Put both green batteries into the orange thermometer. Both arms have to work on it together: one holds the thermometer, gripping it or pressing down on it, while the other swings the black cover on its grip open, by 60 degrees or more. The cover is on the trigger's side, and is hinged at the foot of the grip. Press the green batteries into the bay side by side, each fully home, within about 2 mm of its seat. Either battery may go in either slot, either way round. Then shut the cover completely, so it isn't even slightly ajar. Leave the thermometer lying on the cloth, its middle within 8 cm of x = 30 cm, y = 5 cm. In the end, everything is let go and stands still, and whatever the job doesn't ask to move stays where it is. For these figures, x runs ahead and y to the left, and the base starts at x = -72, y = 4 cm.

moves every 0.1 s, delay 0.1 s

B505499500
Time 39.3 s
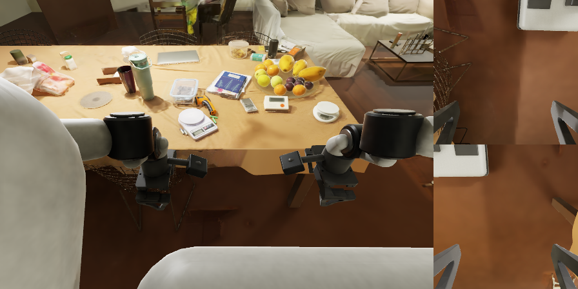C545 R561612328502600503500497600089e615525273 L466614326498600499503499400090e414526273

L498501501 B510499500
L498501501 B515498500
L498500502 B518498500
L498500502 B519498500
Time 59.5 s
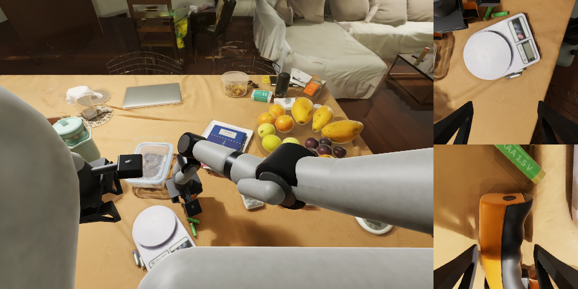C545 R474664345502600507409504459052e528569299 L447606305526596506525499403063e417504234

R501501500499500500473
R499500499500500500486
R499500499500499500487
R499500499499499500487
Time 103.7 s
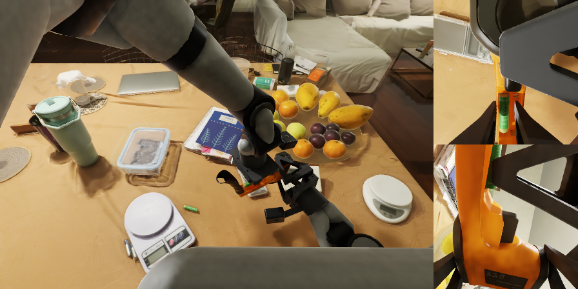C545 R540608340451499587479403487072e592597218 L526614331516598509549500413017e475501297

L502496500
L502498499
L502498499
L501499499
L501499499
L501499499
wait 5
L499498499503501496491
L499497498505501491491
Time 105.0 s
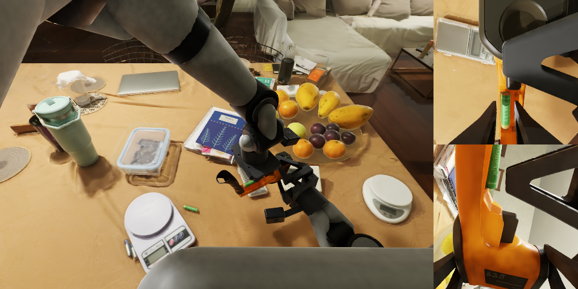C545 R540608340451499587479403487072e592597218 L527612331517598509548500412014e476500296

L494499501504500494500
L493501506503499499500
L498502504
L499503503
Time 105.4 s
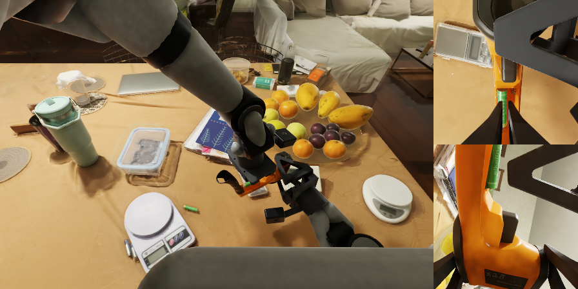C545 R540608340451499587479403487072e592597218 L526612330524596513548500412006e472499295

L498505503
L498505502
L498505503
L498505504
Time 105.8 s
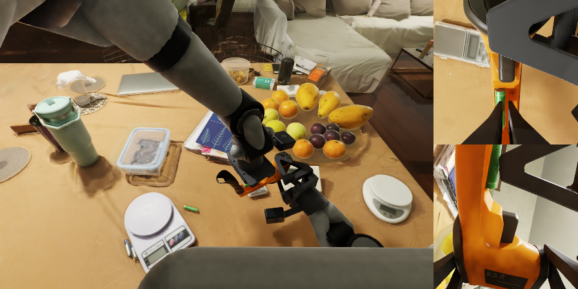C545 R540608340451499587479403487072e592597218 L526614329524596512547500412006e472500295

L498505504
R499498500 L498505503
R499498500 L497506504
R500498500 L497507504
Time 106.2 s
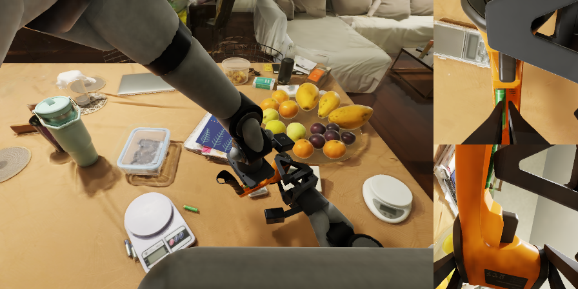C545 R541609340451500587479403488072e592597218 L526615329524596512547500412006e472501296

R500496500 L496507504
R499495500 L495507504
R499494500 L495507504
R499493500 L500500500500500500500
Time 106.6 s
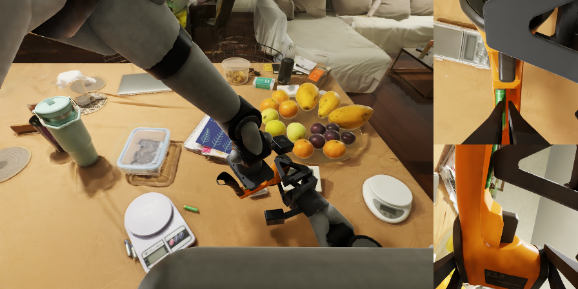C545 R541611339451501587478403489072e592597218 L526617329525596512547499412006e472502297

R498492500 L500500500
R498492500
R498493500 L499500502
R498493500
R498493500 L501486502
R498493500 L502471503
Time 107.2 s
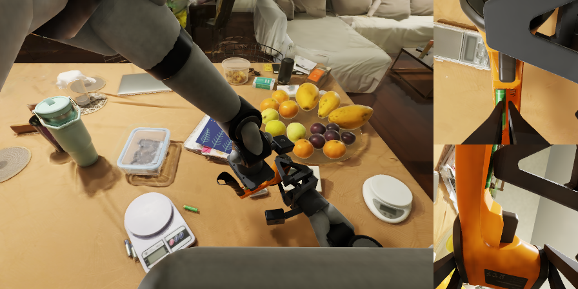C545 R541610339451501587478403488072e592597218 L526616329524596512547499412006e472501296

R499497500 L501477503
R502509501 L497479511501500499509
R504512500497501499490 L489477517500499499509
R503509500 L484470525502499500505
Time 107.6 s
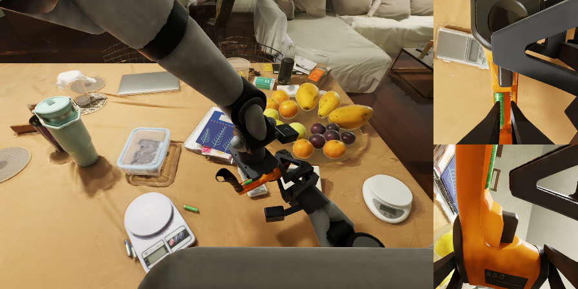C545 R540607339450497587480403485072e592597218 L526608330525596511547498412012e471496293

R501505500 L483470528502500500510
R501503500e506496502 L481472528502501500510
Re507496503 L478474528502501501505
L485482519
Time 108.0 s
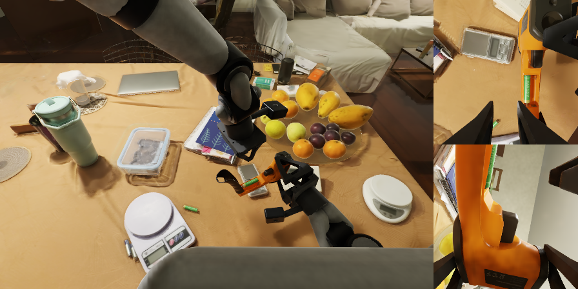C545 R540608339451498587480403487072e593597218 L520598339526596511545497411023e468492288

R515496501 L482498505502507502500e487500497
R529492501 L474512494501514504500e482503498
R525493500 L476513493499510503500
R519494497499498500490 L477516491499510503500
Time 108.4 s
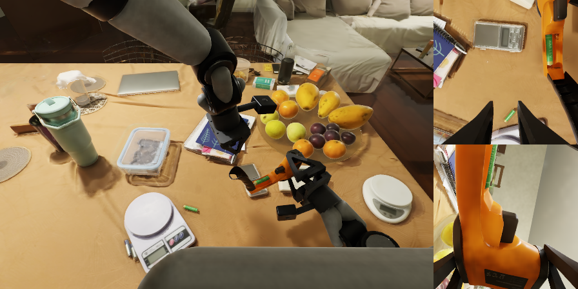C545 R549607341452498588479403487072e596594218 L511598341523597510535501406023e464491286

R525495496498498501490 L478518489500514503500
R525494499 L479517488499512503500
R522496498499498500490 L479517489500511503500e481509501
R527496498 L478519488500514503500e478511501
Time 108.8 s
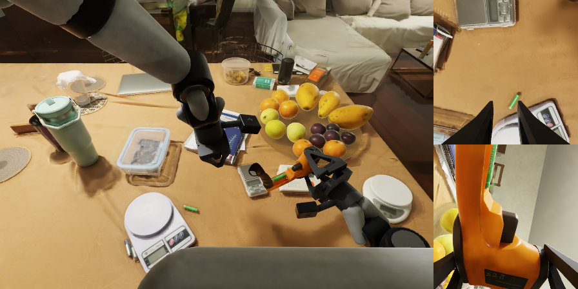C545 R558604341451499587480403488072e599592217 L503604337519598505517502402023e461492285

R526496500e493503496 L479518488499511502500
R509498499e485510496 L478518489499511503500
R502499500 L479521488499514503500
L481519488499512503500e481513502
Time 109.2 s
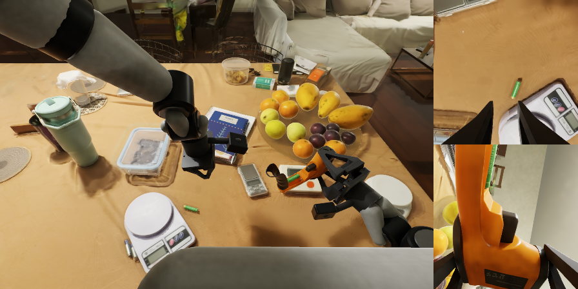C545 R566603340450500587480403488072e597592216 L494612332516599502499502400023e455495286

Re489507500 L485524491500510503500e480520506
Re485510500 L487530494500510502500
L486534493499511503500
L492534498500509502500
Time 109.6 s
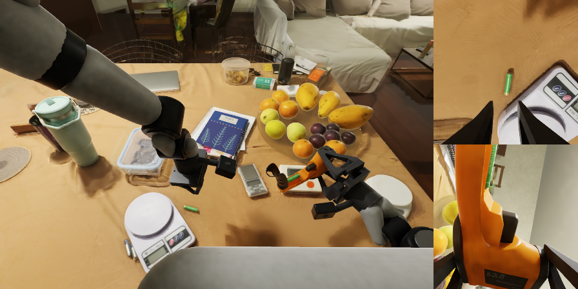C545 R566603340450499587480403488072e593595215 L488622327511599498482500402023e450502288

L500531502501506501500e490530514
Re481511500 L502528500500505501500e488530511
Re478513500 L497523499499502501500
R502498500 L495519500
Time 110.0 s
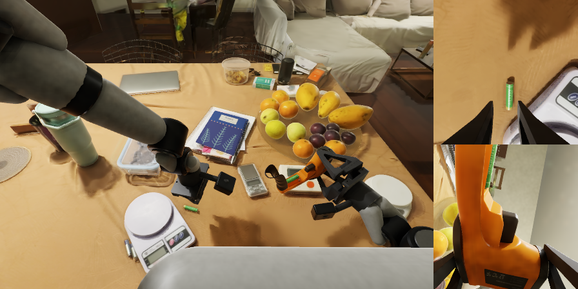C545 R565603340449500586480403488072e591596215 L488633327510599497473500404023e448511293

L497515503
L499512502e492515503
Re481510502 L499510503e490515501
Re478511503 L497508502
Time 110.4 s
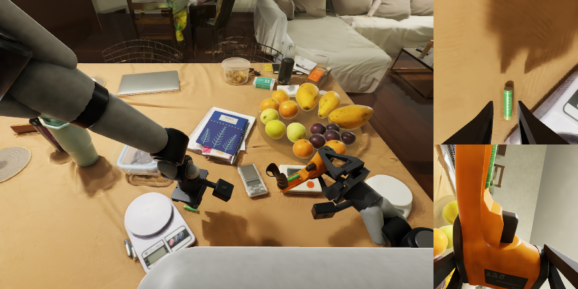C545 R565603340449500586480403488072e588598215 L487639328509600497472500404023e447517295

R502498501 L497508498
L497507500
L497506502
Re483508503 L496506504
